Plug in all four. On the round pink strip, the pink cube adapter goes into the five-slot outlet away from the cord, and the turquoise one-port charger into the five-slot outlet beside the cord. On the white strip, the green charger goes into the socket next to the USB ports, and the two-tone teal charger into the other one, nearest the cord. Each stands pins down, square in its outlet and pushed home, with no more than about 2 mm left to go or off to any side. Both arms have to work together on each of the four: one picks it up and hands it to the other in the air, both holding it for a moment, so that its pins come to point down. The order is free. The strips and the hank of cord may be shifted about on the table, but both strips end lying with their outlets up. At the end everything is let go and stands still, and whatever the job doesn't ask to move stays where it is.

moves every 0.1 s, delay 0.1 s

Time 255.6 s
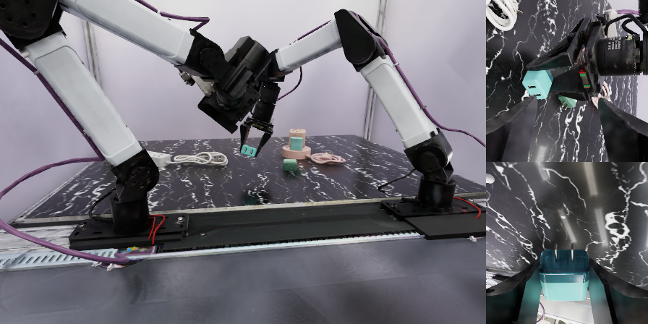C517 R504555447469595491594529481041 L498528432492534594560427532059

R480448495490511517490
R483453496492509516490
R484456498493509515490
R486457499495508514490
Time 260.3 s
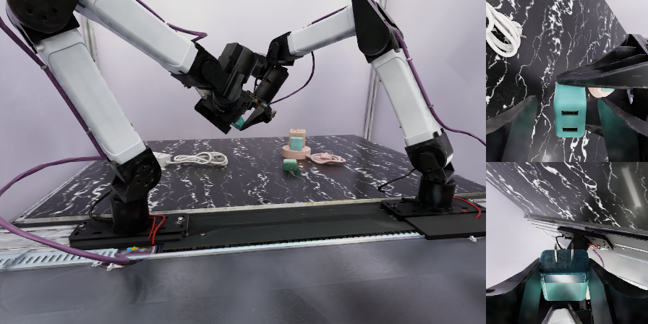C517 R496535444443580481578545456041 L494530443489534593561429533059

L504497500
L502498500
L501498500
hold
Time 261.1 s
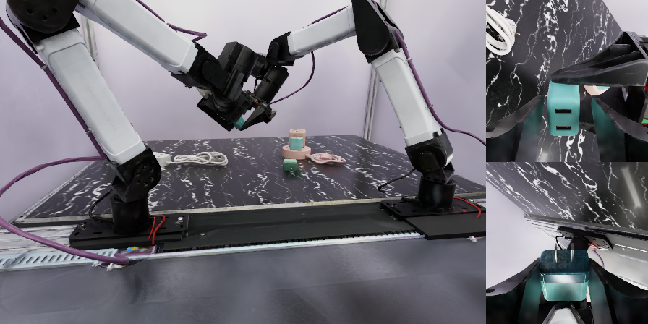C517 R496535444443580481578545456041 L495530443490534594561428532037

L501497501501500499474
L501497501501500499474
L501497501501500499474
L501497501
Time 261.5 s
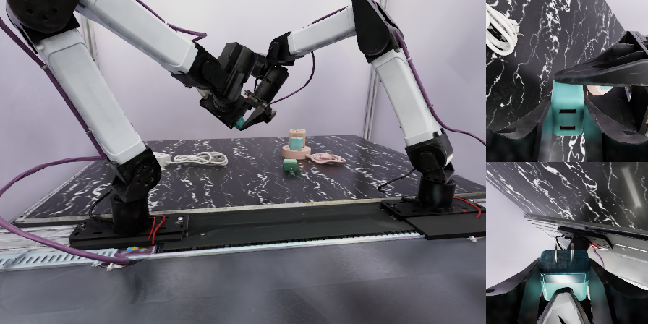C517 R496535444443580481578545456041 L494530443490534594562428533027

L501497501
L501497501
L501497501
R500499500500500500525 L501497501
R500500500500500500525 L501497501
R500499500500500500524 L502497500
hold
L499501499
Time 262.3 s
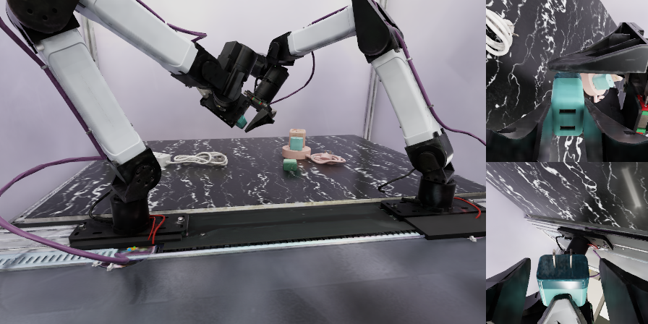C517 R496535444443580481578545457065 L495529444491533594561427531027

L498502499
L498501499
L498501499
L498502499
R508487502 L498501499
R517476505 L498502499
R518474505 L499501500
R521475505507500496500
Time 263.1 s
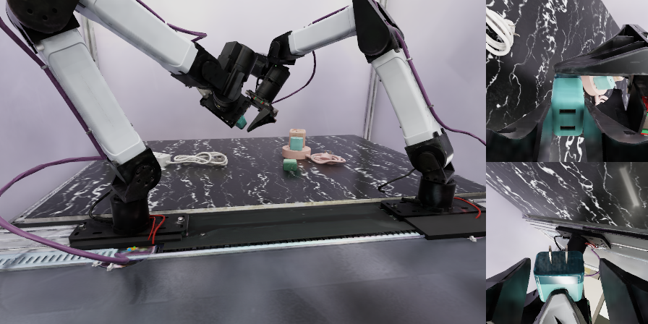C517 R498534445444581481579544456065 L495530443490533594561427532027

R524481501512499491500
R527492499517499487500 L491500504496499500490
R530501502520499484500 L483501508492498500490
R530510502521499483500 L471502514486497500490
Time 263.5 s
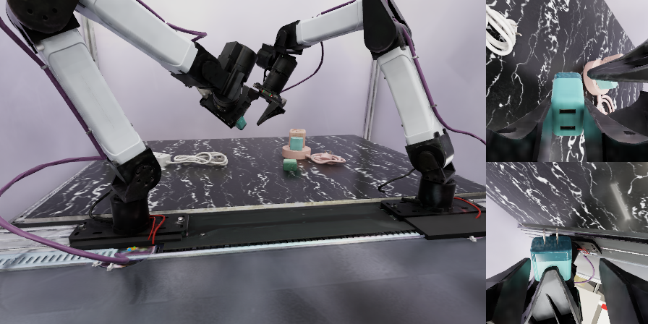C517 R505530448450586489581542460065 L494530444490535593562429533027

R530520500520499481500 L464504516482496500490
R523520500516499484500 L471507511483499501490
R520518505516499486500 L473512508481500502490
R519515508518499488500 L472517508479502503490
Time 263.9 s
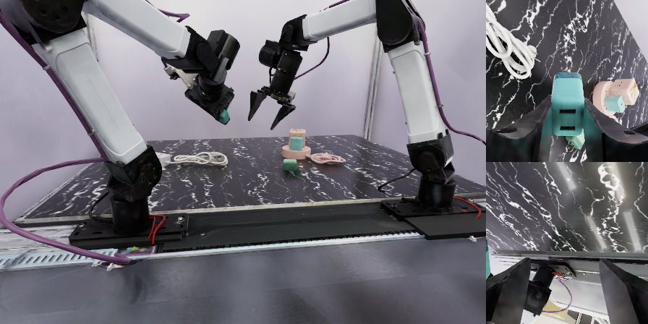C517 R514535446465594502588533467065 L482527450483546587557432547027

R518514508518499489500 L471517510479501503490
R519513508518499489500 L467517512478500503490
R517511510519499489500 L469519510478502502490
R516511511518499489500 L470517510479502502490
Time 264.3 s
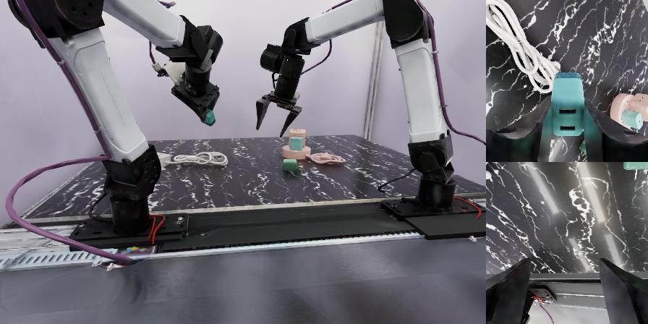C517 R520541446477596513592526472065 L471529455478560577555442560027

R517512510519499488500 L468518510478501501490
R518511511520499487500 L468517511478502501490
R518510511519499488500 L470517511479502501490
R517508512520499488500 L468518510478501501490
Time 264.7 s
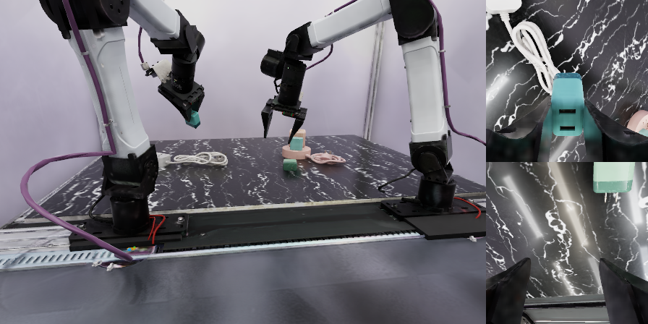C517 R526546447488596525596518477065 L459531460475572564553455572027

R517508513520499488500 L468519509478501501490
R516507512519499488500 L469517509479500500490
R515506512519500488500 L467520508478500500490
R514505512520500488500 L466521507477499500490
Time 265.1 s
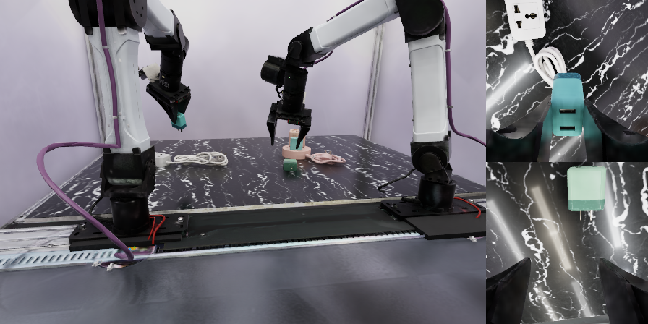C517 R531550448499593538598509481065 L448534466472582549551469580027

R512504511518500489500 L469521505478500500490
R509505510516500491500 L472523502479499500490
R506505511513501494500 L478523497480500500490
R505505510511501496500 L482521497482500500490
